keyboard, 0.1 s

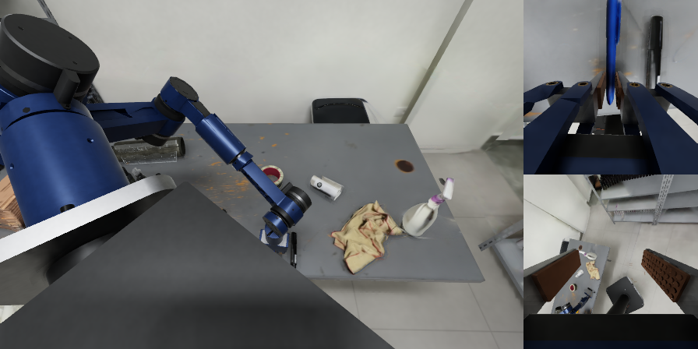R 573 103 -162, 37 81 46, 25 39 -89, 75. L 30 825 326, 2 98 21, 99 1 -16, 12. Base. Head 40 51. Camera 871, -1 78 62, 100 1 0

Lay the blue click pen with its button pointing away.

L> a13 f1 s7 q1 x12
